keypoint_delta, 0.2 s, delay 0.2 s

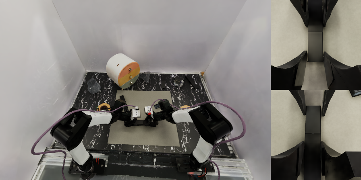R 51 793 339, -88 47 -2, -2 0 100, 34. L -19 785 338, 82 57 2, 2 1 -100, 34. Camera 817, -2 78 62, 100 3 0

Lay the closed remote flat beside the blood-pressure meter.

R500500500499500516500500484 L499501500501501485500501514
